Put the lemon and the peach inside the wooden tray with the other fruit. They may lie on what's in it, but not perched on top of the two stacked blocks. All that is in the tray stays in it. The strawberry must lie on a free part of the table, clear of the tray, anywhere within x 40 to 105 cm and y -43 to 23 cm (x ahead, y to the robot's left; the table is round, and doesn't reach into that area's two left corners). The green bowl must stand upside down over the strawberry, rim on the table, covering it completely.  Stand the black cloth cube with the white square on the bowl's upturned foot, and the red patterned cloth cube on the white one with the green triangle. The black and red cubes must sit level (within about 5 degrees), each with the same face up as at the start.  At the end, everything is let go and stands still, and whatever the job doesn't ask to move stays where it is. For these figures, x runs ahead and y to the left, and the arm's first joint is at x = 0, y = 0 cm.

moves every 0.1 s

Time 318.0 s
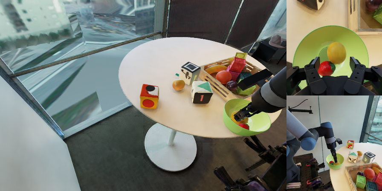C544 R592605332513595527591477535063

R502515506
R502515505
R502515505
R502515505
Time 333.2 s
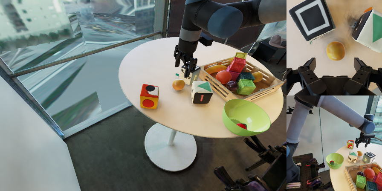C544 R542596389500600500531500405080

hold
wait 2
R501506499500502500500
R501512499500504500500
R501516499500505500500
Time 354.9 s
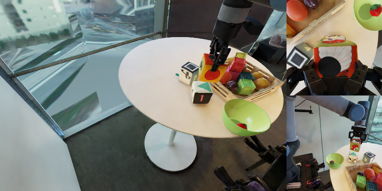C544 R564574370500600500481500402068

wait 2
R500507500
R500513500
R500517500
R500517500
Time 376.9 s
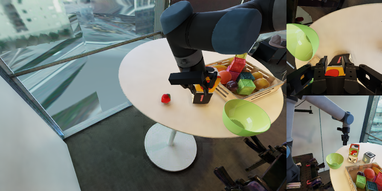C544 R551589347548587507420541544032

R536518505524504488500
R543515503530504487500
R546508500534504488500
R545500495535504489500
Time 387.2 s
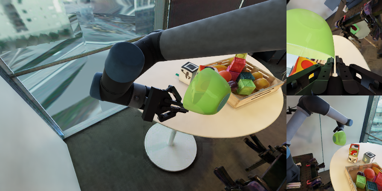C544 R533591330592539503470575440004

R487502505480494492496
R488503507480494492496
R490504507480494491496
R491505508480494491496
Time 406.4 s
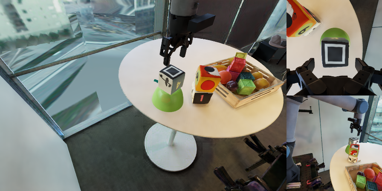C544 R526569369500600500424500435085

hold
hold
hold
hold
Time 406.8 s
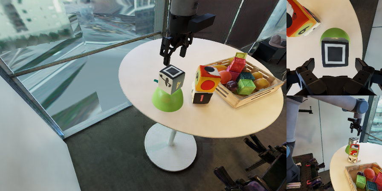C544 R526569369500600500424500435085

hold
hold
hold
hold
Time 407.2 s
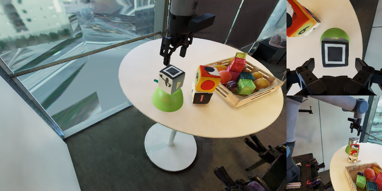C544 R526569369500600500424500435085

hold
hold
hold
hold
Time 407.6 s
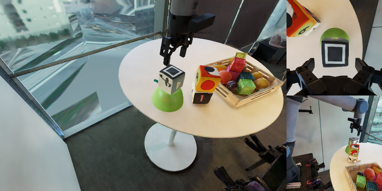C544 R526569369500600500424500435085

done
